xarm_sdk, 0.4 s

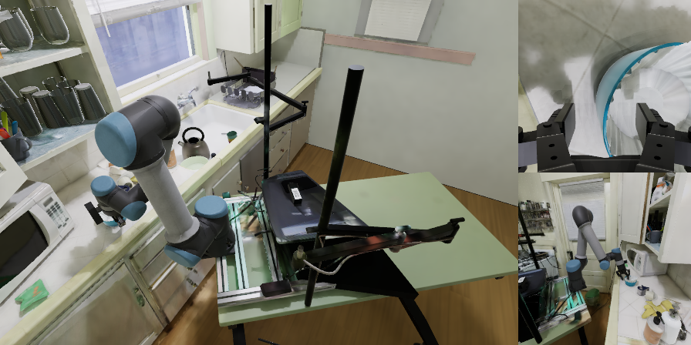R 418 -169 42, 19 -28 -94, 54 -77 34, 47. Camera -62 674 954, -13 -75 -65, -99 17 0
arm.set_servo_cartesian([418.2, -168.8, 41.8, 160.1, 0.3, 35.1])
arm.set_gripper_position(467)

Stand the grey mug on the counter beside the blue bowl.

arm.set_servo_cartesian([408.3, -154.7, 89.7, 160.1, 0.3, 35.1])
arm.set_gripper_position(469)
